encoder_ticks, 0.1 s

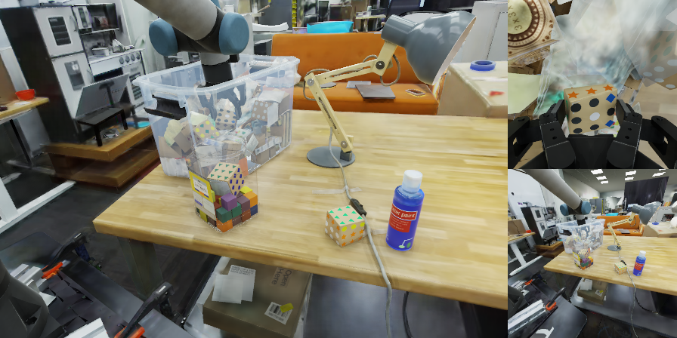R joints -183 -62 95 -130 -90 -27, 664 102 165, 13 0 -99, 40 -92 6, 59. Camera 4 -464 458, 71 52 -48, 56 -82 -6
-32,1337,3130,566,1025,1746,59

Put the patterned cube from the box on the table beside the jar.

-32,1333,3138,572,1025,1749,18
